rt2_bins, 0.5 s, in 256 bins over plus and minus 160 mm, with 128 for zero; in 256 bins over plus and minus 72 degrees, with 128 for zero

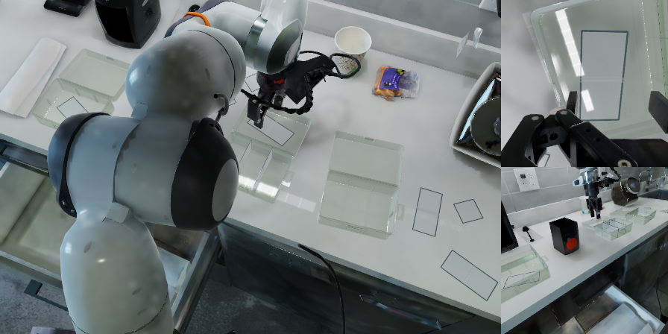R 592 -138 61, -17 5 -98, -83 54 17, 69. Camera -1 -151 962, 45 4 -89, 9 -100 0

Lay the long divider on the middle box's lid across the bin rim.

0 119 110 106 128 128 126 47
